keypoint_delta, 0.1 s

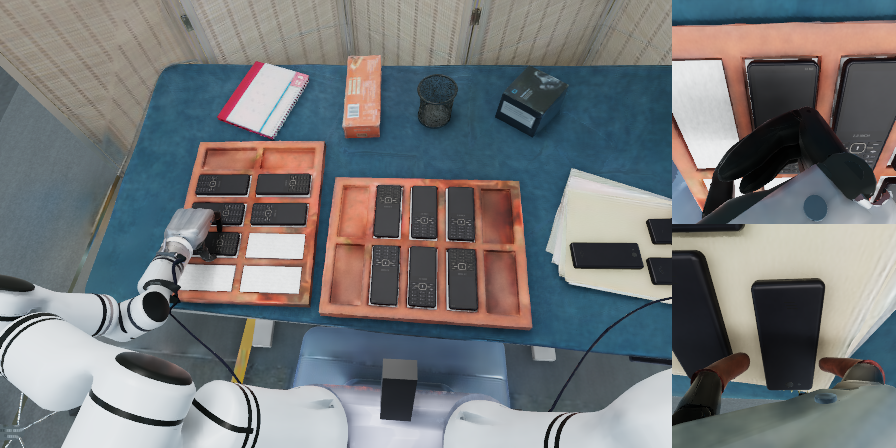R 606 851 368, 25 97 -3, 7 1 100, 65, tips -6 81 134, -13 139 147, -18 83 83, -33 84 73, -48 86 62. L -371 853 391, 23 97 -2, 9 0 100, 54, tips 11 86 128, 27 131 147, 33 80 94, 46 78 77, 62 74 66. Camera 889, -11 89 44, 99 12 0

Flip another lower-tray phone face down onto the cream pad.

R485476502478505495481504510t500501499i500499500 L500496500499499478503499522
